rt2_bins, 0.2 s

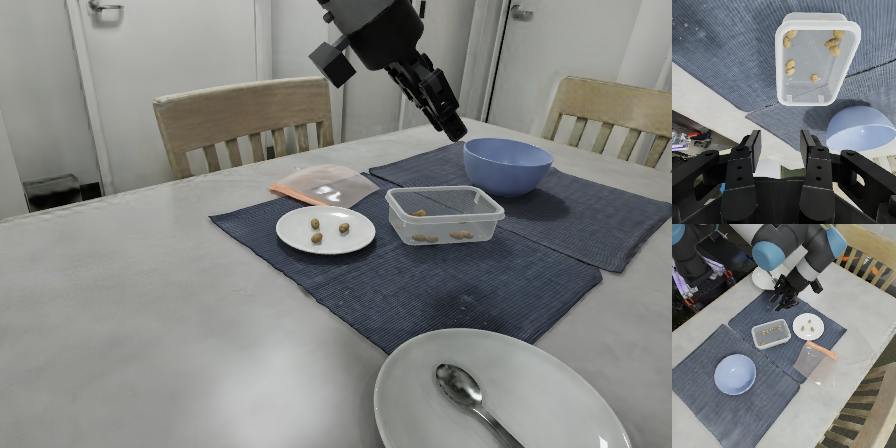R 558 48 180, -33 -58 -74, 87 -49 0, 36. Camera 240 514 319, 65 -61 -46, -66 -75 5

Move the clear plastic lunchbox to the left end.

0 128 124 102 128 128 128 147
